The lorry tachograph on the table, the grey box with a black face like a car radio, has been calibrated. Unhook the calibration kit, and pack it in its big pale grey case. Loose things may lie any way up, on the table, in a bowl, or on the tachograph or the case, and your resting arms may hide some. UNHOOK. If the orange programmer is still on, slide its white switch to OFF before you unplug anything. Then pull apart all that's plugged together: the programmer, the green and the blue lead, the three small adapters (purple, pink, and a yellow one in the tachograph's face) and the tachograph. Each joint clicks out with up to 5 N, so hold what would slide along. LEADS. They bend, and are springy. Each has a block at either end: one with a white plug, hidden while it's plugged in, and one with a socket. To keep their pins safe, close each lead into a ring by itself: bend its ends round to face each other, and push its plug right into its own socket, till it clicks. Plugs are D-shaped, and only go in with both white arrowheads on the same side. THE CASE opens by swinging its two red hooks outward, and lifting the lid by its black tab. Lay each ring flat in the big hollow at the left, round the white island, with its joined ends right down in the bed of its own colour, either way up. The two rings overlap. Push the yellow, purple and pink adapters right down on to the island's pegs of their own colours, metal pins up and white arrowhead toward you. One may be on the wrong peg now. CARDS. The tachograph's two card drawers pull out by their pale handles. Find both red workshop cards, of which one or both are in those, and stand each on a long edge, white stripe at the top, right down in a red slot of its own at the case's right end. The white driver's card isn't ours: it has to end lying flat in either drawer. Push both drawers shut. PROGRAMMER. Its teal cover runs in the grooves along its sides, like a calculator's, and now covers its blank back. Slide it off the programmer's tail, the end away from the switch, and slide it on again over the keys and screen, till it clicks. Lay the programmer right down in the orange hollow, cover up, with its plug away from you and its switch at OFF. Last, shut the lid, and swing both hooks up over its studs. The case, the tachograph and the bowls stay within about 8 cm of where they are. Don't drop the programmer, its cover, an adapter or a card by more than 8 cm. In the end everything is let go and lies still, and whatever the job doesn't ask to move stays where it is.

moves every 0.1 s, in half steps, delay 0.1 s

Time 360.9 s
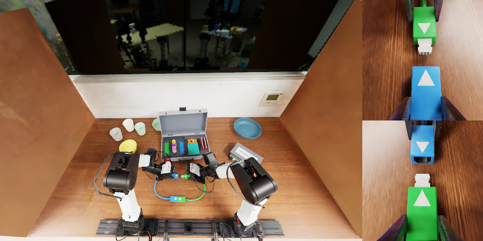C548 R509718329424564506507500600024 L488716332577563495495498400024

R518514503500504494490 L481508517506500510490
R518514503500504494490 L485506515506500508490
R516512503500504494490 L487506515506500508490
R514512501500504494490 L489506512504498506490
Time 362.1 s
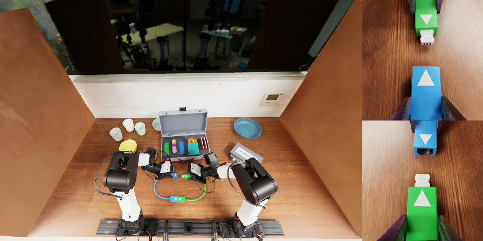C548 R510719329424564506506498600024 L487716333576564494494498400024

R504508502 L494506506
R524494505502510498490 L470494505504488502490
R544482506506516500490 L446482506504476500490
R564476509506524500490 L424478505504464500490
R564472511506526502490 L422474498504458496490
R565472517506528504490 L424474499502452492490
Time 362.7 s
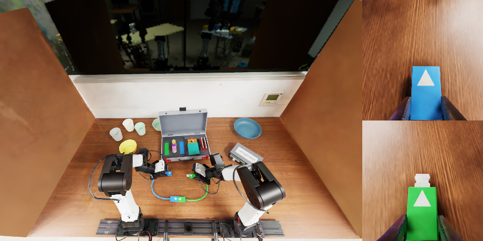C548 R519718330427567515517497598024 L475716336573568507510500400024

R567472519506532508490 L424472501501446488490
R563474523506532510490 L434474509501444486490
R555476525506530510490 L443476517501446484490
R547478530508528510490 L457480524499448482490
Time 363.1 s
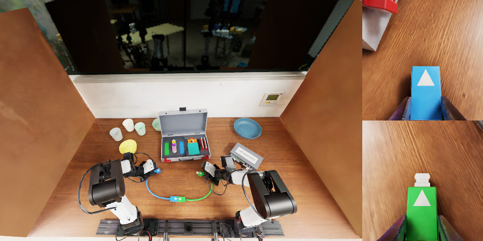C548 R533718333434569530538496592024 L458715339565569532539505408024

R545480532508526510490 L465482528499448480490
R531490529506520510490 L483492523497458480490
R517498527506514510490 L497502514495466480490
R501498518506508508490 L514502499493480480490
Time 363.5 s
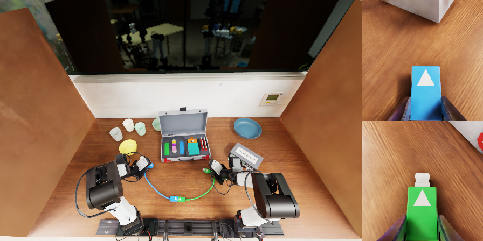C548 R542719338438567541552495585024 L447715347553568551562509422024

R494496506502502508490 L525502487491490478490
R494496506 L527500481493496482490
R494494508 L527500481495500484490
R494494508 L527500481497502486490
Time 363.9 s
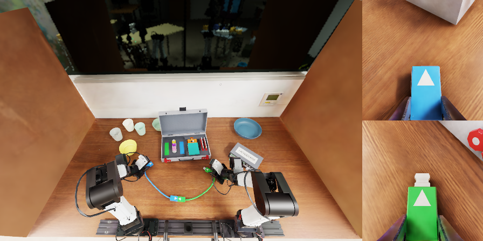C548 R543719338438566543554496584024 L446716349551567553568506427024

R494496508 L527500481497502486490
R494494508 L527500481497504486490
R494496508 L527500483497504488490
R494494508 L523498487498504492490
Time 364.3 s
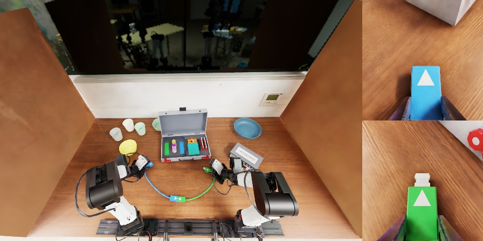C548 R543719338438566543554496584024 L446716348552566554569504428024

R494496508 L521498487498504492490
R494494508 L516498491498504494490
R494494508 L514498491498504494490
R494494508 L512498493
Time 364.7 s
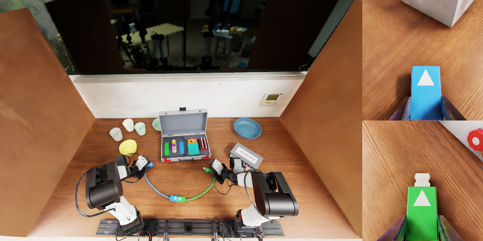C548 R543719338438566543554496584024 L447716348553565554569503428024

R494496508 L510498496
R494496508 L506498498
R494496508 L504498500
R494496508 L504498502
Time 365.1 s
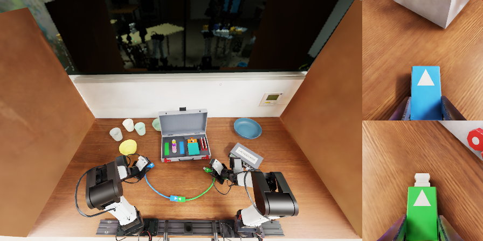C548 R543719338438565543554496584024 L448716347555564553569501427024

R494494508 L502498502
R494494508
R494494508504498502529 L502498502502500502529
R494496508504498502529 L500498502502500502529
R492492508504498504522 L498496504502500502522
R486494497500496506500 L487494511
